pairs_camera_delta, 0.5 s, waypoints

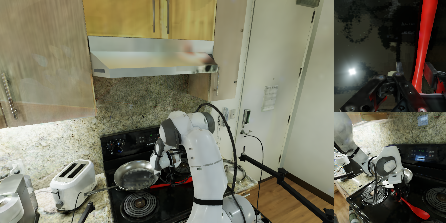R 34 489 1168, 18 93 32, -21 -28 94, 38. Camera 903, 0 -95 -31

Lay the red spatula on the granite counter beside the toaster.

position x=-2 y=+4 z=+15 rotation rx=+1.0 ry=-0.1 rz=+0.0 grip=-1
